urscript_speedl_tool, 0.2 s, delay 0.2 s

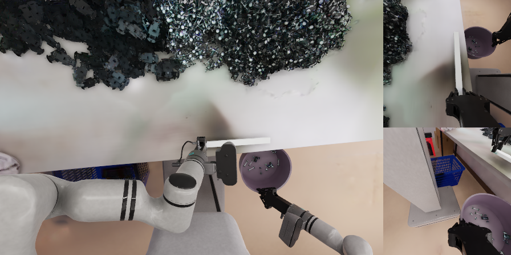R 287 693 -390, -51 86 9, 17 0 99, 2. L 46 592 -165, 21 98 2, 7 0 -100, 19. Camera 628, 1 99 -17, 100 -1 0

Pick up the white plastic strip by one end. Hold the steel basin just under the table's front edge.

speedl(in_tool([-0.032, -0.023, -0.026, 0.00, 0.00, 0.00]), a=5) # right
rq_move(255) # right
speedl(in_tool([-0.018, -0.019, 0.012, 0.01, 0.00, -0.04]), a=5) # left
rq_move(255) # left
